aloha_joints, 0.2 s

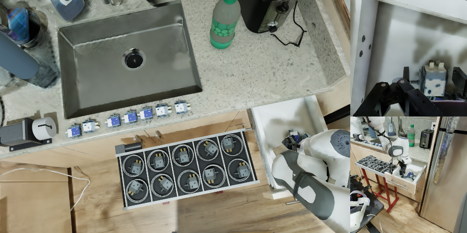R joints -21 33 0 -124 -1 157 46, 517 -195 -107, -1 1 -100, 92 38 -1, 64. Camera 444 181 850, 26 5 -97, -4 -100 -6
[-0.363, 0.569, -0.005, -2.167, -0.017, 2.733, 0.807, 0.72]

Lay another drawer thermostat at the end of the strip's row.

[-0.355, 0.590, -0.011, -2.155, -0.019, 2.752, 0.819, 0.72]
